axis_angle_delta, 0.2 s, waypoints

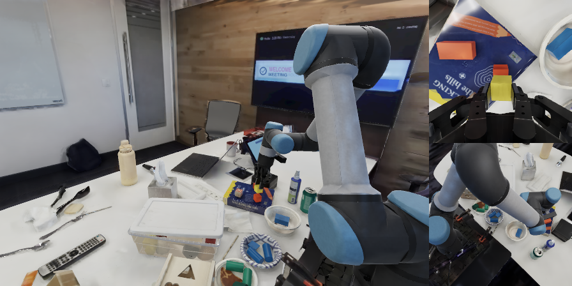R 502 -275 141, 7 12 -99, -87 50 0, 28. Camera 91 546 662, 62 -71 -34, -75 -66 3

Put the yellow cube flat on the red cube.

position: 0.0 0.0 -1.5; rotation: -0.89 -0.45 0.00 4.9; gripper: 0.1
